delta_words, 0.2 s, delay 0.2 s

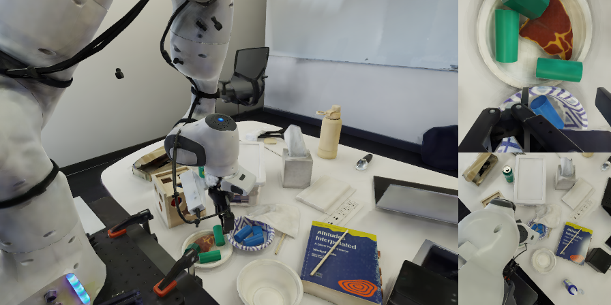R -32 535 625, -3 98 17, -29 -17 94, 72. Camera 622, -1 44 90, 100 2 0

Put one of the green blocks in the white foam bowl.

R left 12 down 7 away 2 cw 4 tipleft 1 close 1
